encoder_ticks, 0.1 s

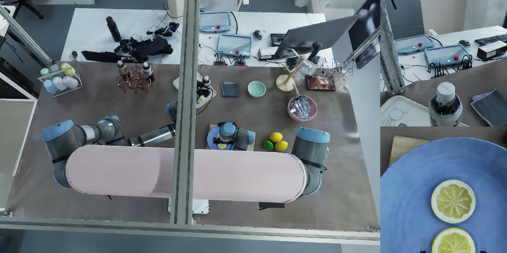R joints 24 -73 112 -87 105 72, 320 -219 51, 0 0 -100, -1 -100 0, 68. L joints -33 -147 -68 -135 -72 -45, 677 -70 214, 75 -32 -57, -39 -92 0, 87. Camera -142 -28 1608, 35 2 -94, 3 -100 -1
2321,1215,3320,1059,3247,2872,68,1676,378,1270,513,1230,1541,87

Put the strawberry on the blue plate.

2332,1216,3358,1018,3255,2863,68,1676,378,1270,513,1230,1541,88
